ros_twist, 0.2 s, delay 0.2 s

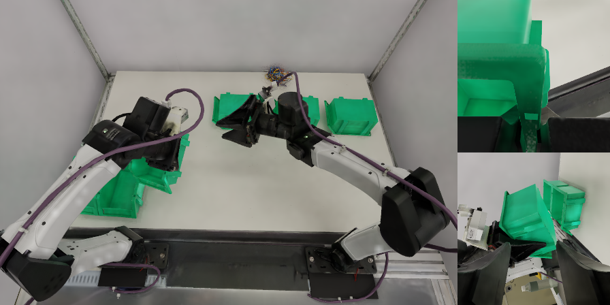R 296 39 257, 36 90 -23, 0 -24 -97, 59. L 208 172 211, 40 -28 -87, -34 -93 15, 6. Camera -115 16 851, 49 2 -87, 2 -100 -1

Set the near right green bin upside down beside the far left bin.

right_twist: {linear: {x: -0.002, y: 0.000, z: 0.007}, angular: {x: 0.04, y: 0.01, z: 0.01}}
right_gripper: {position: 0.060}
left_twist: {linear: {x: 0.069, y: -0.048, z: -0.016}, angular: {x: -0.48, y: -0.64, z: -0.37}}
left_gripper: {position: 0.000}
